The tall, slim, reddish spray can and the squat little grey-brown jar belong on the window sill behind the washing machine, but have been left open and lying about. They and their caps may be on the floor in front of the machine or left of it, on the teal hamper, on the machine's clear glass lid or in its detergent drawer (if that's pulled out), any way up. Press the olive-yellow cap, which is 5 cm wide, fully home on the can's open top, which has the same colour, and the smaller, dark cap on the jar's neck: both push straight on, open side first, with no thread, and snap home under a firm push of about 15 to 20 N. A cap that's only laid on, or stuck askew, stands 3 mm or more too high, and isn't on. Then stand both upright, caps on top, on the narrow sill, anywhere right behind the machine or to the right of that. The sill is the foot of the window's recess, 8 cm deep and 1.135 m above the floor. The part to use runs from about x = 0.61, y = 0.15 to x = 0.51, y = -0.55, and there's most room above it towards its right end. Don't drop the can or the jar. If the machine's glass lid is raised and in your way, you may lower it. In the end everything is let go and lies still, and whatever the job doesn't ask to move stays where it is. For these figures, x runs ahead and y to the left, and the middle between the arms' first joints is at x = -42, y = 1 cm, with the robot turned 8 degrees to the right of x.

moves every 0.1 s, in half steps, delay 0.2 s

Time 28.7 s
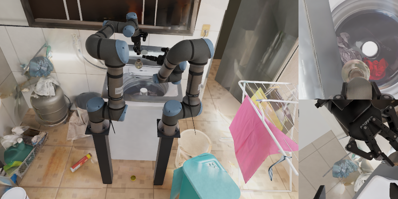C542 R502702593410509543541551576087 L492713622518598509479513403035

R512566573531490455500
R514568573531486455500
R518570571531484455500
R519572567531480455500
R521570563529478458500
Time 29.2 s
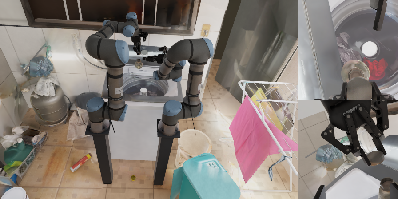C542 R503711604412523541547529583087 L492713622518598509479513403035

R523568558529476460500
R522566552527476462500
R524562546525476466500
R523556540524476470500
R523550534522476474500
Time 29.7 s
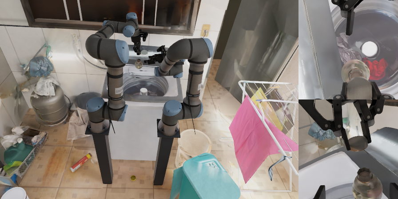C542 R506722613414536536541506591087 L492713622518598509479512403035

R520544528518478476500
R518538523515480481500
R513530517513484485500
R511522511509488489500
R507514508506492494500
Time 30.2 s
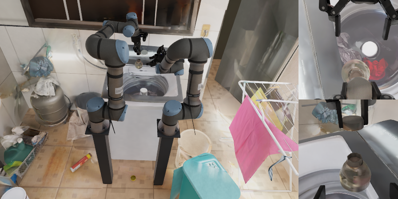C542 R510729618416544530530491595087 L492713622518598509479513403035

R504508504504496496500
R502504502
hold
hold
hold
